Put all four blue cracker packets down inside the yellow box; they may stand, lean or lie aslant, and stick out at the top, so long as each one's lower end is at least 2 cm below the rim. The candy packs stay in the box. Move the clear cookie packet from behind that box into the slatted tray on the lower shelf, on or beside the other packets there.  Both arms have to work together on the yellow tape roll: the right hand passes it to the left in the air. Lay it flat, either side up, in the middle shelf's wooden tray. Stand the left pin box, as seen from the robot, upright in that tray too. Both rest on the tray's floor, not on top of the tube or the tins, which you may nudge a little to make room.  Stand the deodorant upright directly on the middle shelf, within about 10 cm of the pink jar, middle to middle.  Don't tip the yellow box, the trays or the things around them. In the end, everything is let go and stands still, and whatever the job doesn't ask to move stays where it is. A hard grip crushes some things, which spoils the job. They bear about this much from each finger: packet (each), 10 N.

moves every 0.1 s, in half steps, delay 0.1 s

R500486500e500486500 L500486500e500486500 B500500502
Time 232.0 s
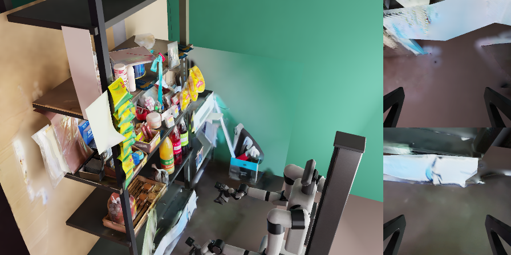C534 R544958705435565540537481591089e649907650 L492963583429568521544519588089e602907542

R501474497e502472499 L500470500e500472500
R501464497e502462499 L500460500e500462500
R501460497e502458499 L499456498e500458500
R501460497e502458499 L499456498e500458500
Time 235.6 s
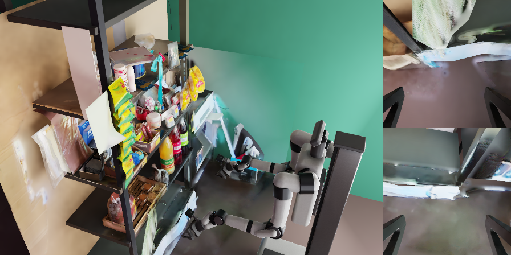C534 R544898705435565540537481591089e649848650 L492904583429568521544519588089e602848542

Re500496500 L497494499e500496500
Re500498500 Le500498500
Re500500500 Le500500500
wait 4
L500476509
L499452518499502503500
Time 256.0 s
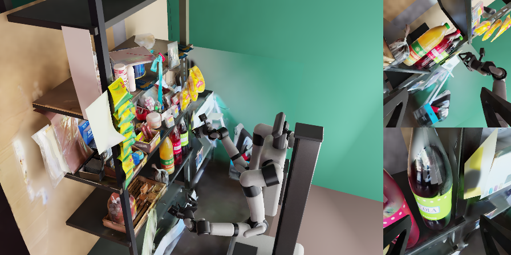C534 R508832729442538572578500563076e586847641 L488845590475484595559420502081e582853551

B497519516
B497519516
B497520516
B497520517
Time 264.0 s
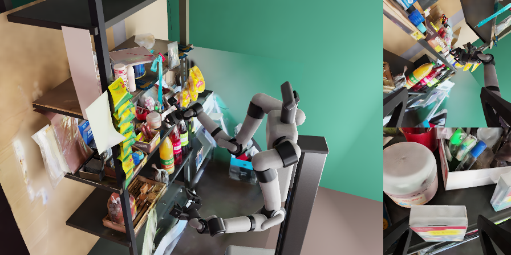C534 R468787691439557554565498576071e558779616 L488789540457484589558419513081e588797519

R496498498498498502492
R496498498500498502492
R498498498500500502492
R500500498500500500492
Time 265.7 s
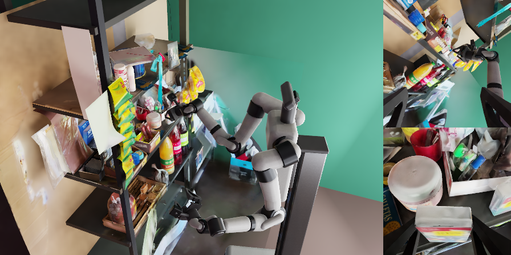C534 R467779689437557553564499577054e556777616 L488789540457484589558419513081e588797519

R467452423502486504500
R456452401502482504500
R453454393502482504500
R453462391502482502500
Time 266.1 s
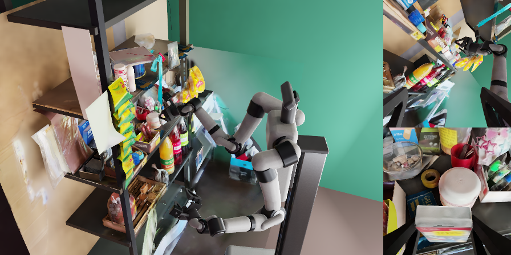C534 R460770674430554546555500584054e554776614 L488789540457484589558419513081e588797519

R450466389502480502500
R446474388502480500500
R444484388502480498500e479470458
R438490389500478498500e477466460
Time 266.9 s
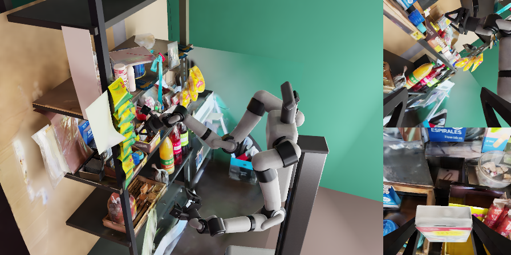C534 R434766627420556521525498597054e546764602 L488789540457484589558419513081e588797519

R439510431498480498500
R457506457500486500500
R468502468498490500500
R482498486
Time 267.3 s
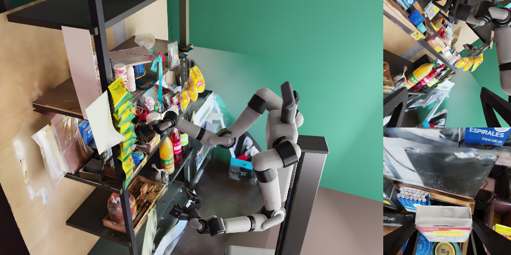C534 R423769614419558510512499599054e542756601 L488789539457484589558419513081e588797519

R493492493
R499494494
R497494494
R500496496
R500494496e499500508
R500496496
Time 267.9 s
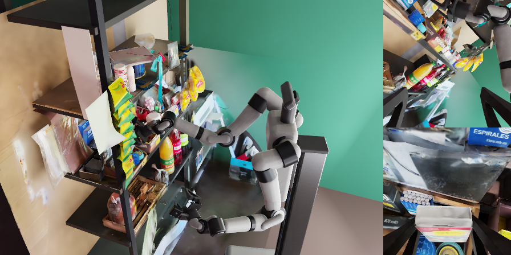C534 R422769613419558508510501599054e541754601 L488789539457484589558419513081e588797519

R501496506
R501500508
R500500504
hold
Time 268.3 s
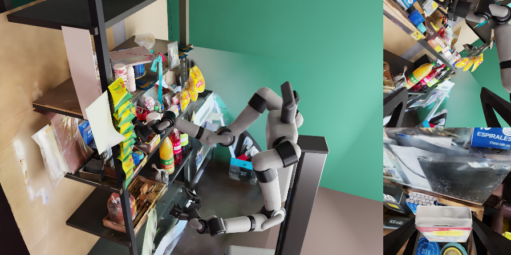C534 R422768612418557508510501599054e541754601 L488789539457484589558419513081e588797519

hold
hold
hold
hold
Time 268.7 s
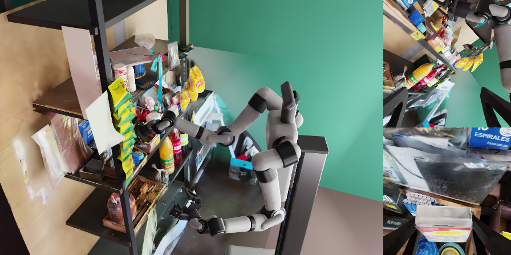C534 R422768613418557509511500599054e541754601 L488789539457484589558419513081e588797519

R490516499
R480534500
R482548502
R486546500
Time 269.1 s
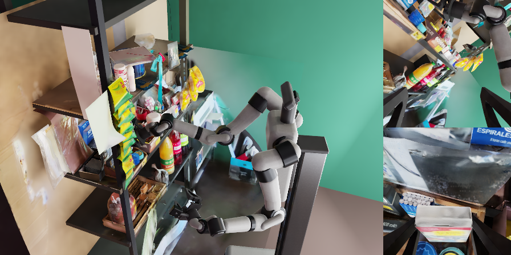C534 R419774613418557509510500599054e540753602 L488789539457484589558419513081e588797519

R490538501
R496534502
R498524502
R500520502
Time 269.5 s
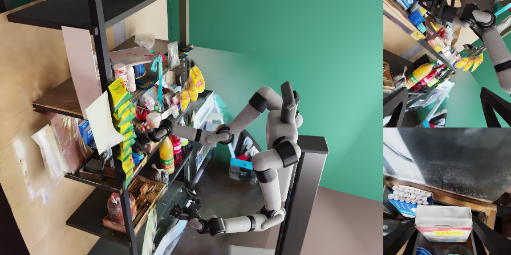C534 R418780613418557508510500599054e540752602 L488789539457484589558419513081e588797519

R502512502e503506510
R500504502
R500504504
hold
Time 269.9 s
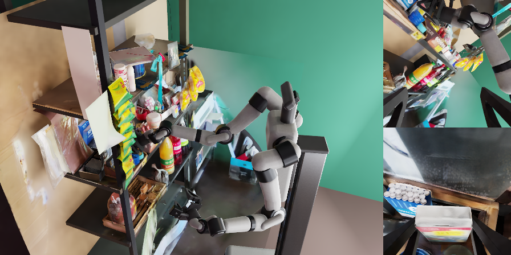C534 R418783613418557508510500599054e540752604 L488789539457484589557419513081e588797519

hold
hold
hold
R500498500500498502514
R500498500500498502510
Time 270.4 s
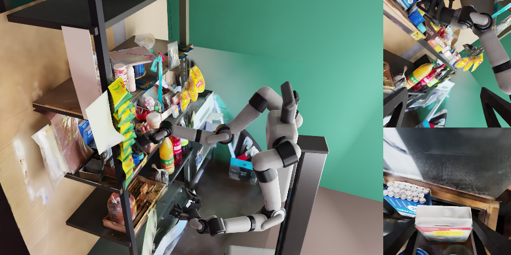C534 R418783613418557509510500599056e540753604 L488789539457484589557419513081e588797519

R500500498500500500505
R500502496
hold
hold
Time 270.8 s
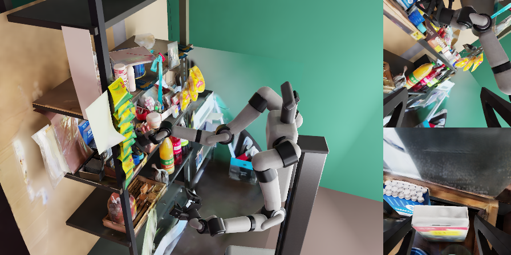C534 R418784613418557509510500599064e541753604 L488789540457484589557419513081e588797519

R512474499
R524454497
R526442501500498504500
R529452507498498504500
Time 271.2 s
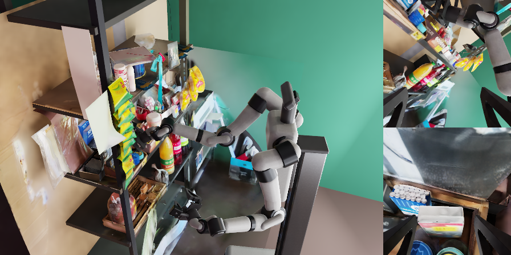C534 R420776613417556509510499599064e542757604 L488789539457484589557419513081e588797519

R536464532497498512500
R539468554498498520500
R554468580499494522500
R567458591499490524500
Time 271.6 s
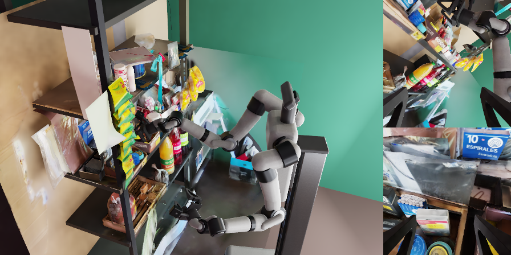C534 R427765620411545506508503600064e548767608 L488789539457484589557419514081e588797519

R576442602501486528500
R580444601503484524500
R585448605504484520500
R584442597504482518500
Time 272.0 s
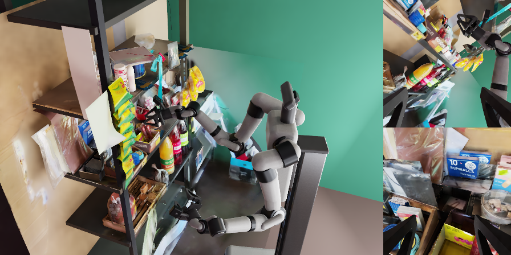C534 R440754637404528497498504600064e558778620 L488789539457484589557419514081e588797519

R584436595504484516500
R583436593506486513500
R571444576505490511507
R560452567503494510507
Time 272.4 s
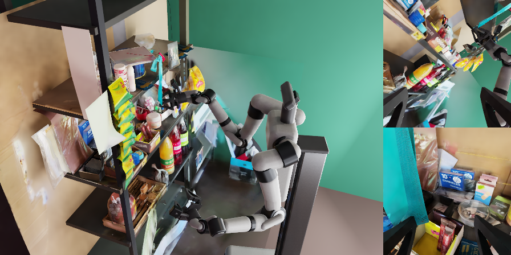C534 R460739660402515486486500599065e568781636 L488789539457484589557419514081e588797519

R555454558503494508515
R556452562505498505512e522486546
R561440571505504507507e520480548
R570430582505508507500
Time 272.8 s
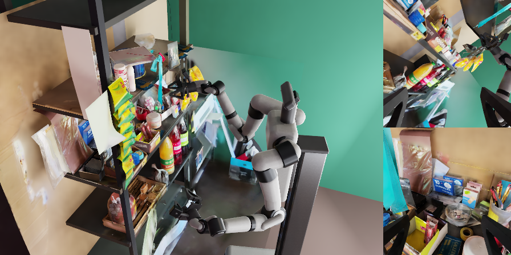C534 R472730674402510484484498599081e572779644 L488789539457484589557419513081e588797519

R573422590503518506500
R569414589503526506500
R558416580500536504500
R551420574500544502500
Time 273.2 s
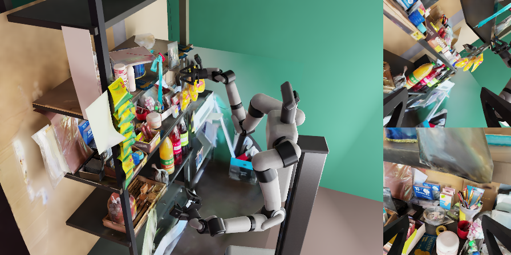C534 R487715693400506500500497600081e573774651 L488789539457484589557419513081e588797519

R538428564498550502500
R533436558498554504500
R519446540498550502500
R512454533496548502500
